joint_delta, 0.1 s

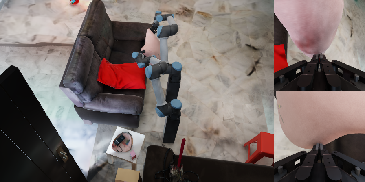R joints -260 -44 63 -85 -77 -171, 300 -877 688, 15 43 -89, 99 -7 13, 1. L joints -242 -45 81 -135 -133 22, 324 -423 692, -54 -43 -72, -82 10 56, 1. Camera 253 1661 3057, 6 -56 -82, -99 -10 0

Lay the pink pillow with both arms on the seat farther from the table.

R516558412522485516499 L496553428498483475499
